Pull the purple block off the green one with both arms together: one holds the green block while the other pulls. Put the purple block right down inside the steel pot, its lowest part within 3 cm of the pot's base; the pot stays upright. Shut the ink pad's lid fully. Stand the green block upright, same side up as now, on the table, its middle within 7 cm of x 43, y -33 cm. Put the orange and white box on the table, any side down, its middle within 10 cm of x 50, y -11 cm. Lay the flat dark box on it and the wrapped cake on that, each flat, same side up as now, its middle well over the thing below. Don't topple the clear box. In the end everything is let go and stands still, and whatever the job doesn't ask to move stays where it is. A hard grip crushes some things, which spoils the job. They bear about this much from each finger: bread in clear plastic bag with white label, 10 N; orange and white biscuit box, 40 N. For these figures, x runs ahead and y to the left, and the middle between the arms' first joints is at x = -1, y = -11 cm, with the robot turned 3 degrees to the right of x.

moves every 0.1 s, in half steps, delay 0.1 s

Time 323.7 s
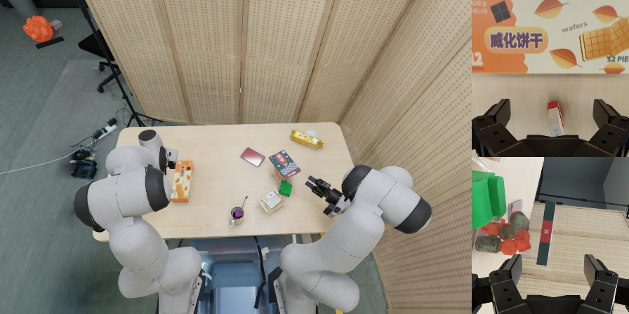C558 R590763381424502565492401493063e602652312 L413777393500600500500500400085e433639305

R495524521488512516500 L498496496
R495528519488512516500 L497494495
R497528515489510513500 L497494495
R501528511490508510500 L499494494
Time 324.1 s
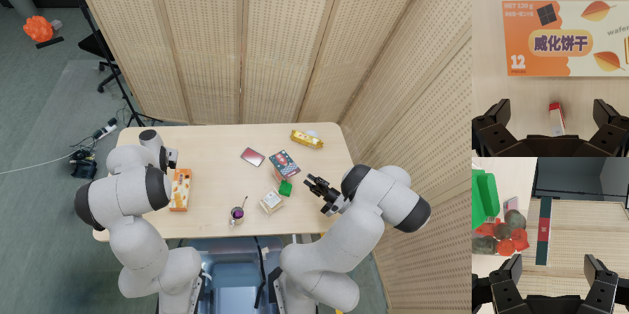C558 R589763384426500567497400496063e601652312 L413777393500600500500500400085e433639306

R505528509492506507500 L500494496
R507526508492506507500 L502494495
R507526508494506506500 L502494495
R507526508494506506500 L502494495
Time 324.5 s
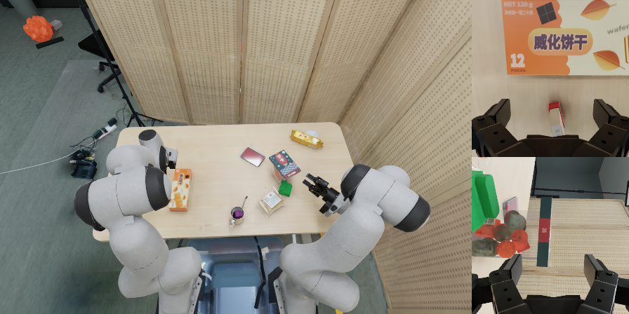C558 R588764384426500568498400497063e602653313 L413777393500600500500500400085e433639306

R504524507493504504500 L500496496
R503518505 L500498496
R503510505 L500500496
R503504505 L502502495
